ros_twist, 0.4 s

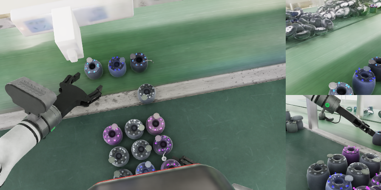R 127 -69 46, 58 66 -48, 75 -66 0, 51. L 388 110 66, 62 -54 -57, -66 -75 0, 64. Camera 118 8 783, 28 -5 -96, -18 -98 0

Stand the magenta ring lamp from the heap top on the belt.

right_twist: {linear: {x: 0.042, y: -0.062, z: 0.095}, angular: {x: 0.00, y: 0.02, z: -0.04}}
right_gripper: {position: 0.042}
left_twist: {linear: {x: -0.071, y: -0.008, z: 0.024}, angular: {x: -0.02, y: -0.03, z: 0.00}}
left_gripper: {position: 0.066}
